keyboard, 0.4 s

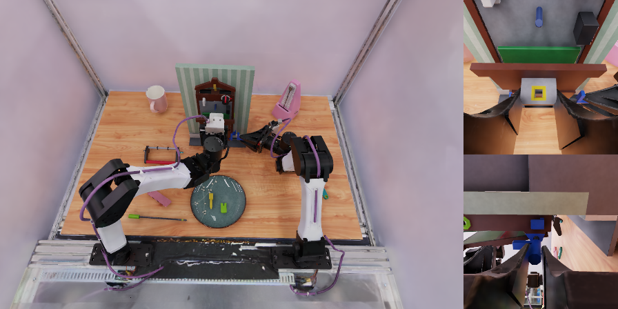R 67 830 564, -86 0 52, -1 100 -1, 15. L -43 723 527, 3 11 99, 100 1 -3, 40. Camera 917, 2 86 50, 100 -2 0

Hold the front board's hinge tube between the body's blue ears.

R> a1 f1 w1 x15 L> x40
